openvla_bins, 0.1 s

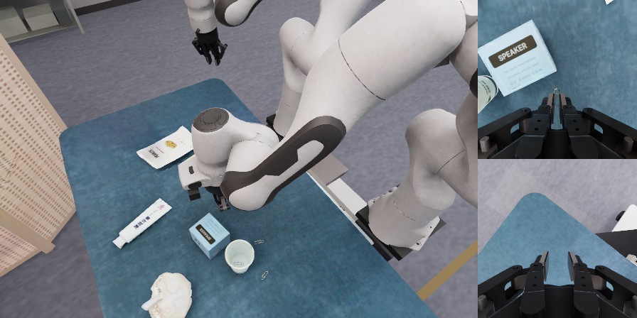R -98 -379 1032, 9 43 90, 93 29 -23, 26. L -53 125 771, 0 61 79, -31 -75 58, 7. Camera 795, 0 -61 -79

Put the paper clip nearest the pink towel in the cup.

128 128 128 128 128 128 77 132 136 120 128 132 131 0
